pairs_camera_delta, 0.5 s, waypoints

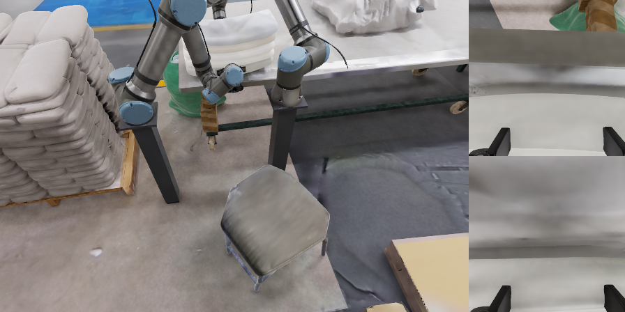R -54 -612 1522, 16 98 -13, 99 -16 3, 88. L -23 -448 1386, -9 -37 93, -99 15 -3, 88. Camera 843, -3 -63 -78

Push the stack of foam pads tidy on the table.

R: position x=+1 y=+0 z=+5 rotation rx=-0.2 ry=+0.0 rz=-0.2 | L: position x=+1 y=-3 z=+7 rotation rx=+0.2 ry=-0.2 rz=-0.2 grip=-1
